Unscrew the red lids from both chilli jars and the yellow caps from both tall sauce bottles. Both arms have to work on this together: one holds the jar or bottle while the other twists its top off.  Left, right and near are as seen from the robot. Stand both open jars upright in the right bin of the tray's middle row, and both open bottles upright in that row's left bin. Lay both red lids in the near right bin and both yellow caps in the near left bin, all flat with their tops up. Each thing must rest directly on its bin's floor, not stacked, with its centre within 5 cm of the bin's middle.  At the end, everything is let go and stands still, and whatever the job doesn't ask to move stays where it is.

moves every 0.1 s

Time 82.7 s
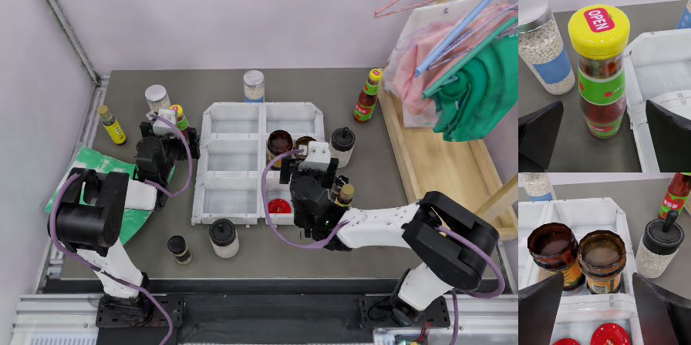C560 R525703377505516599600504494073 L442716407513518597599501487086

R496506464470495516500 L501513517505499499500
R490504462464494527500 L501510516505500499500
R487505461459495532487 L500498515506499499500
R489507460455498533487 L500489515507499499500
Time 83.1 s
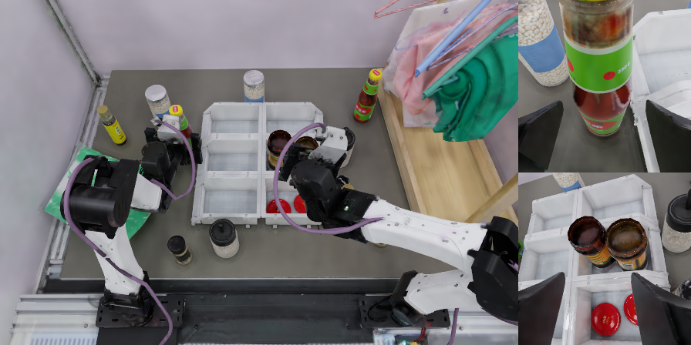C560 R520692371490536593594533498065 L442723408513521597599501487086

R492507462452503531490 L500485513507499499500
R493505462451507530500 L500485512507500499500
R493502461450511529500 L500487511506500499460
R492502462449514528500 L500488510506500499460
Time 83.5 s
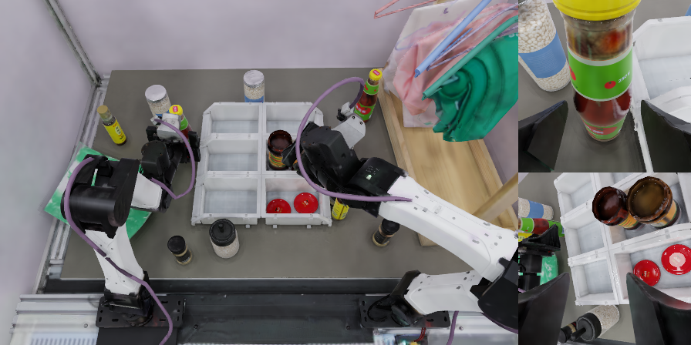C560 R516682365476561576577560477060 L442722409513518598599501487064

R492504464448518525500 L500490509505499499460
R493504466447520522500 L500493506503499499460
R493502468449522520500 L500494505503499499460
R494499470450523519500 L500494503502500499460
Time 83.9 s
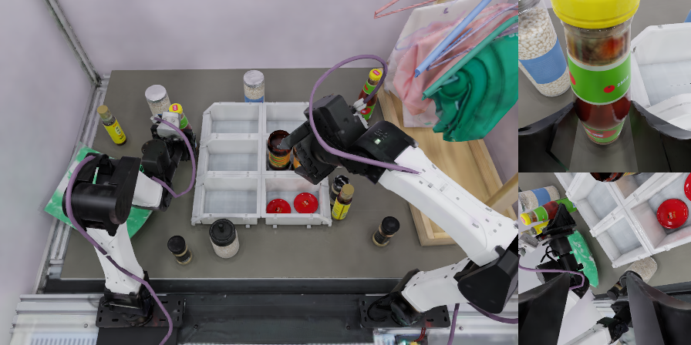C560 R513674361467579553553561441060 L442721410513516598599501487051

R494498474456521517500 L500494503
R495498479461519515500 L500494502
R497501486471513510500 L500494502
R498504492479509506500 L500494502
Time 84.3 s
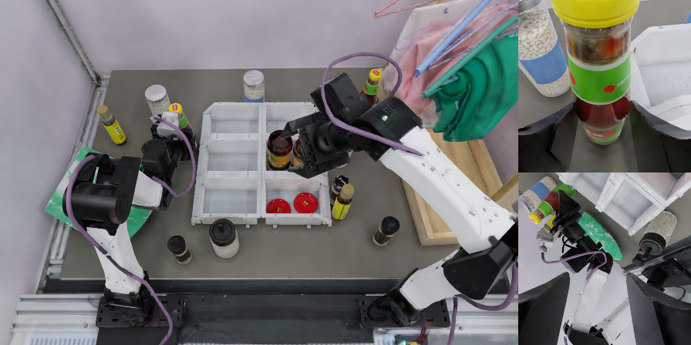C560 R511668359460584536532550419060 L442721410513516598599500487051

R499509494485505501500 L500494502
R500513494488503499500 L500494501
R500515494490502497500 L500494501
R501516494491502497500 L501495501
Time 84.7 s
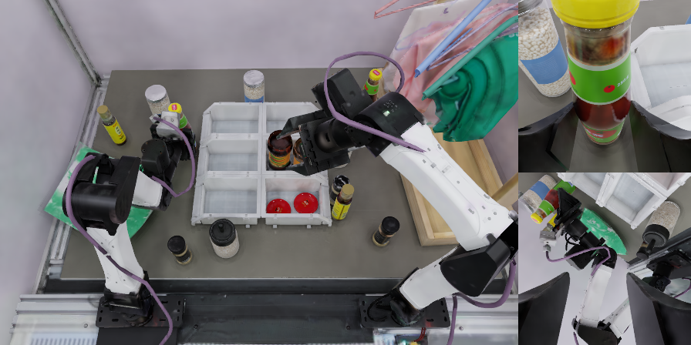C560 R511667359459585534529547417060 L442721411512516598599500487051

R501516495492502497500 L501495501
R501516496492501497500 L501495501
R501515496493501497500 L501495501
R501512496494500497500 L500495501
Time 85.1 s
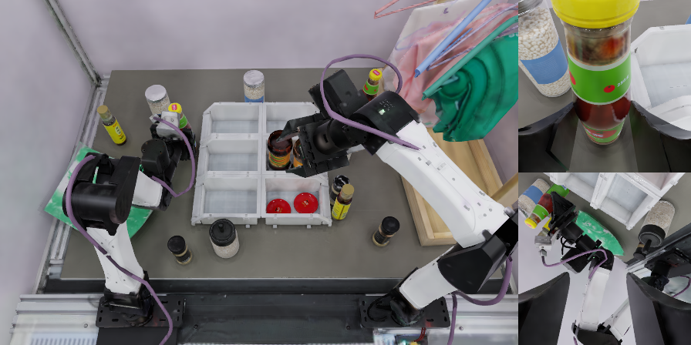C560 R510670358461587530529542414060 L442721411512516598599500487051

R501507497497501498500 L500495501
R501503498 L501495501
L501495501
L501495501
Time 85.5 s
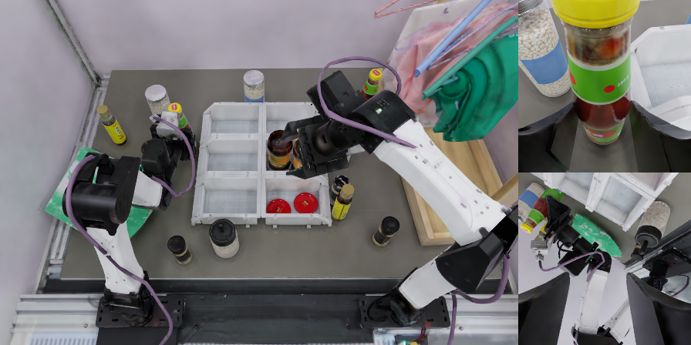C560 R511671358462588528528540413060 L442721411512516598599500487051

L501495501
L501495501502500500515
L501496501502500500515
L501496501502500500515
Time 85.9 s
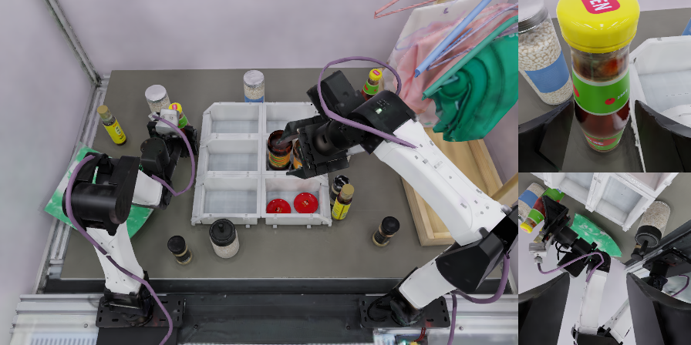C560 R511671358462588528528540413060 L442716413512510599599500488064

L500506496
L499523491492500501500
L499529490490500502500
L499528490490500502500
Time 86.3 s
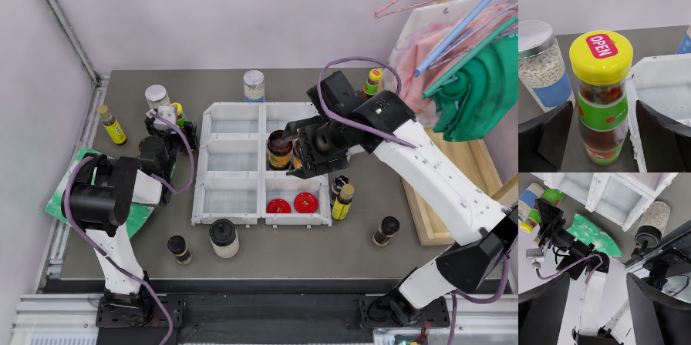C560 R511671357462588528528540413060 L442713413512506599599500488065

L499524494490500502500
L499517500492500502500
L499510502494500501500
R500498500 L500503504
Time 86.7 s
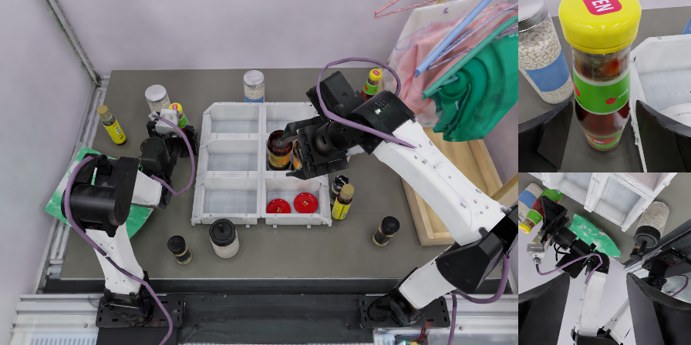C560 R511671357462588527529539413060 L442719411512514598599500487065

R500498500 L501499505
R500498501 L501495505
L501493506
L501492506
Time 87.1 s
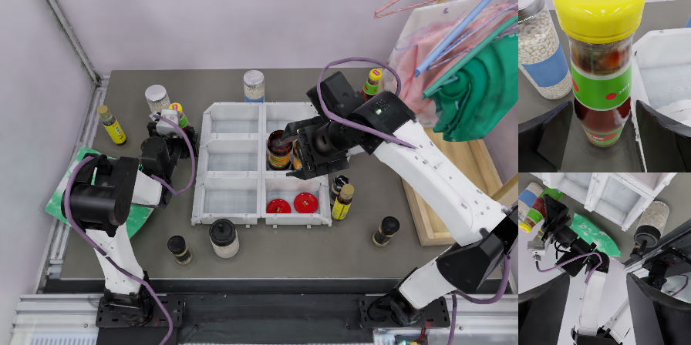C560 R511671357462588528529540413060 L442720412512516598599500487065

L501492506502500500460
L501495504502500500460
L500498501501500500460
L500498501501500500460
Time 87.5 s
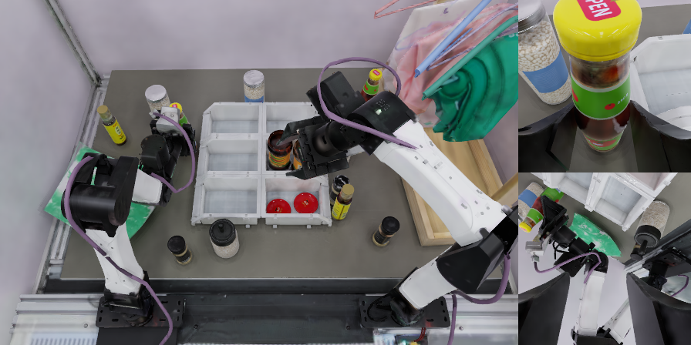C560 R511671357462588528528540413060 L442719413513515598599500487051

L500498501501500500460
L500498501501500500460
L500498501
L500498501
L500498501
L500498501
L500498501
L500498501
L500498501
L500498501
hold
L500498501
L500498501
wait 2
L500489501
L500480500
L500466500
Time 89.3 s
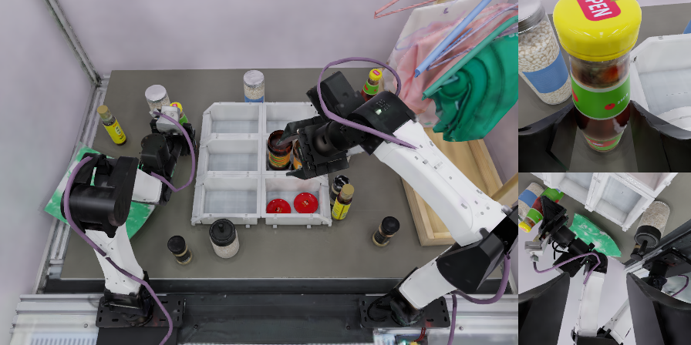C560 R511671357462588528528540413060 L442719412513517598599500487051

L500453500
L500448501504500500490
L501444505508500499490
L501452507509500499490
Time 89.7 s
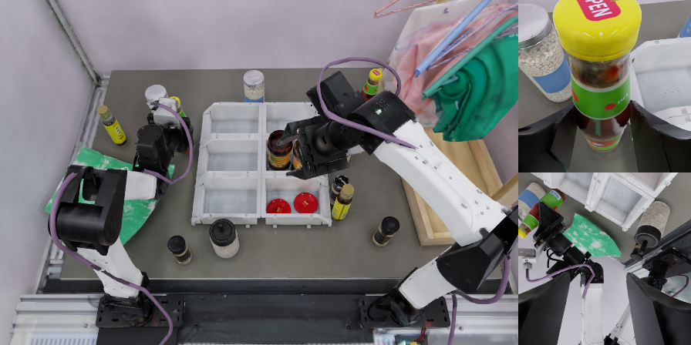C560 R511671357462588528528540413060 L442712411512522597599500487051

L500463506509500499490
L500470505508499499490
L500470505509499499490
L501467506510500499490
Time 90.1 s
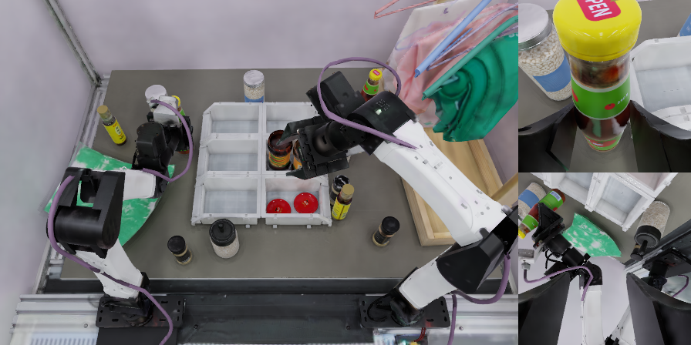C560 R511671357462588528528540413060 L442713411512525596599500487051

L499465507511499498490
L501457499511502502490
L503452490509504507490
L511450475508506511490
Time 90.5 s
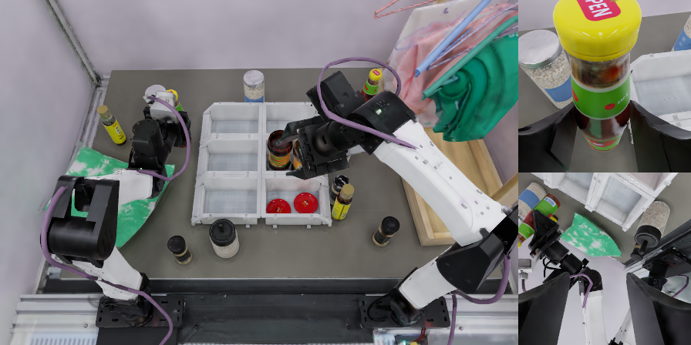C560 R511671357462588528528540413060 L442702410512518598599504487051

L518457463506506515490
L532476450502507516490
L540498440498507518490
L541515437494506519490
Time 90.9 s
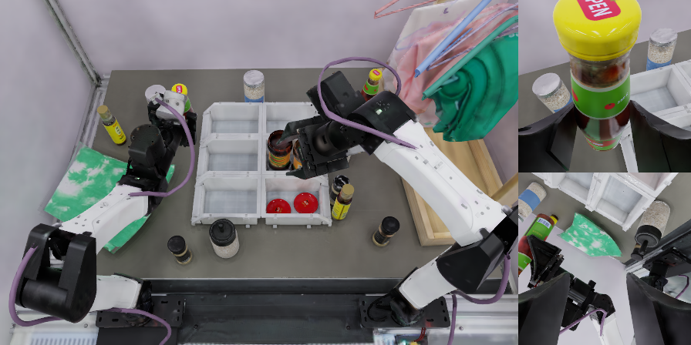C560 R511671357462588528528540413060 L453682397521506598596518479051

L537522438492505521490
L536517443495503521490
L536510446498503520490
L542517450501504518490
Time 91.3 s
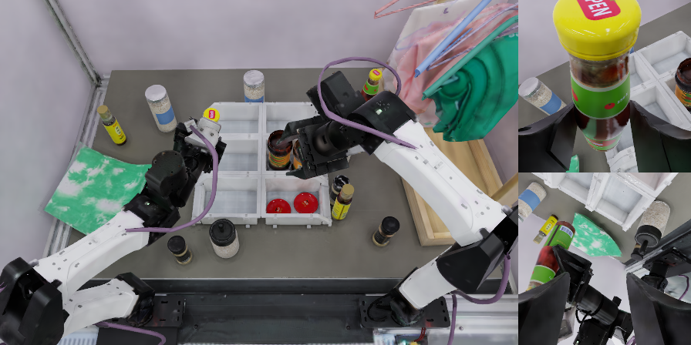C560 R511671357462588528528540413060 L470678378531506595590531469051

L547527454501505517490
L545544461500504517490
L542552468500504516490
L530551478499503514490
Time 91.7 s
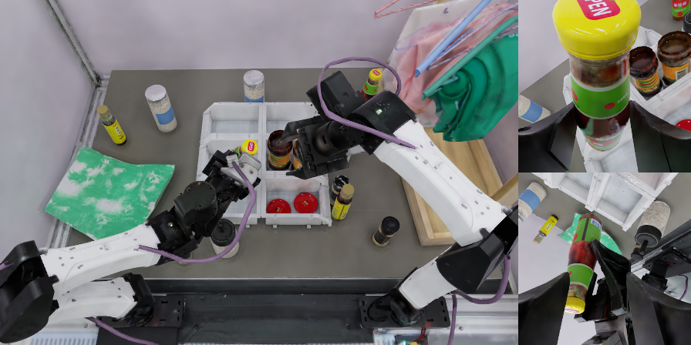C560 R511671357462588528528540413060 L488684364541509591581542459051

L519545484498502512490
L507530492499500508490
L500520497500498506490
R498495490499491497500 L498519499499498505490
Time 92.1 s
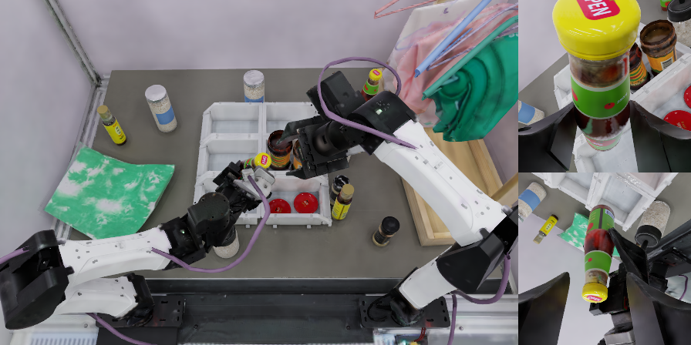C560 R511670357462588528529540413060 L492688362543510590578546458051

R496491480498483493500 L497522500498499506490
R488481477501478494500 L498523499498499506490
R482479474502476494500 L499523499498499506490
R484492479500482496500 L498522499498499506490
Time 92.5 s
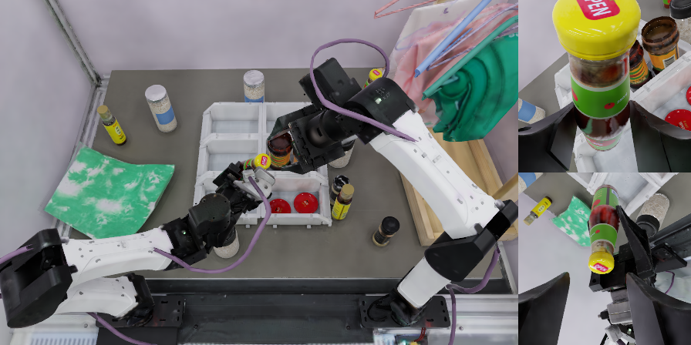C560 R506662355459587528542545421060 L492690362541512590578547458051

R488503486499489497500 L499517499498500505490
R496513490497494497500 L499507499
R498513492496496497500
R498513492496496497500 L500498500
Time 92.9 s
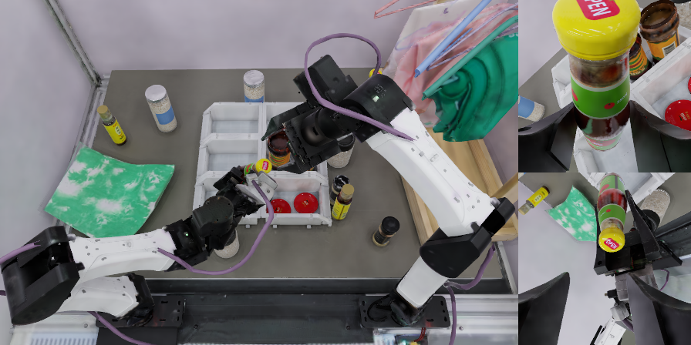C560 R504660354458586527546546424060 L491694361541515590576549457051

R498513492496496497500
R498513492496496497500
R498513492496496497500
R498513492496497498500
R499511494496498498500
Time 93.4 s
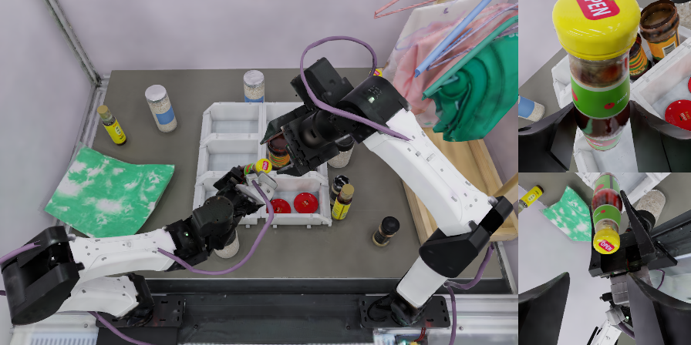C560 R504663353459588525548544424060 L491694361541515590576549457051

R500506496497499499500
hold
R501498499
R501498500
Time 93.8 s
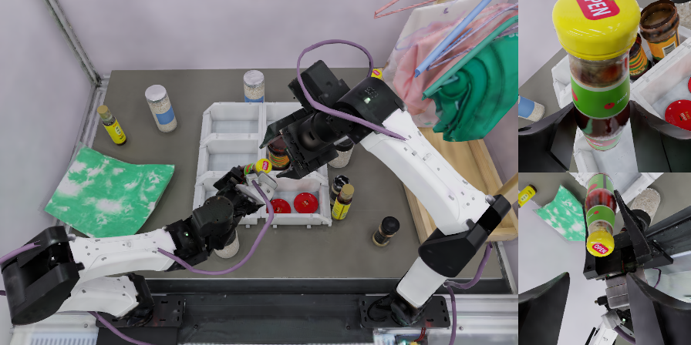C560 R503664352459589522549542424060 L491694361541515590576549457051

R501498500
R501498500
R501498501
R501497501
R501497501
R500497501
R500497501
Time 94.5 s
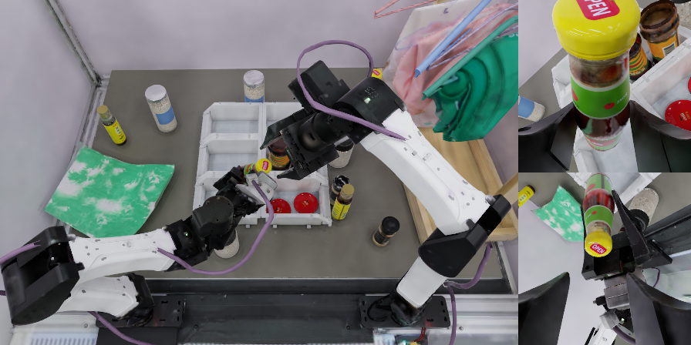C560 R504664352460589522550541424060 L491694361541514590576549458051

R494502508499508506500
R488507515497516511500
R487517515496517510500
R488521514495515508500
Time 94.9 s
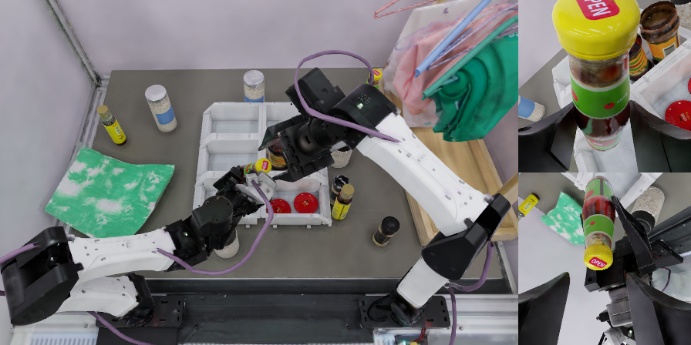C560 R502670353459589522541539418060 L491693361541514590576549458051

R491517510498510506500
R494515506499505503500
R497509503500503502500
R498502502501502503500
